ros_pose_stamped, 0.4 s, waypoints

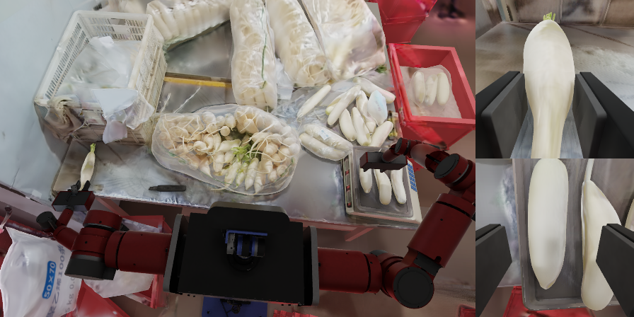R 465 -542 215, 17 -11 -98, -2 -99 11, 59. L 342 779 37, 92 9 -37, 9 -100 0, 31. Camera -104 13 1317, 45 3 -89, 9 -100 1
right_pose: {position: {x: 0.4654, y: -0.5417, z: 0.2148}, orientation: {x: 0.995, y: -0.006, z: 0.083, w: 0.055}}
right_gripper: {position: 0.0586}
left_pose: {position: {x: 0.3422, y: 0.7788, z: 0.0371}, orientation: {x: -0.827, y: -0.039, z: -0.560, w: 0.026}}
left_gripper: {position: 0.0306}

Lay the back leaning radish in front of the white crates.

right_pose: {position: {x: 0.4654, y: -0.5416, z: 0.2149}, orientation: {x: 0.995, y: -0.006, z: 0.084, w: 0.055}}
right_gripper: {position: 0.0572}
left_pose: {position: {x: 0.3422, y: 0.7788, z: 0.0367}, orientation: {x: -0.827, y: -0.039, z: -0.560, w: 0.026}}
left_gripper: {position: 0.0679}
